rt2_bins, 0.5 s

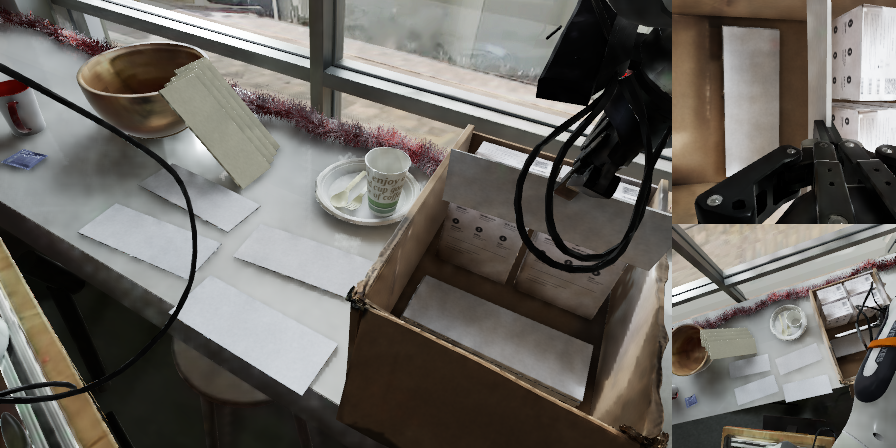R 605 -433 296, 15 31 -94, 93 28 24, 2. Camera 134 -542 603, 52 53 -68, 73 -69 2

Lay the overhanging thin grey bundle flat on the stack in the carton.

0 127 129 74 127 129 126 254
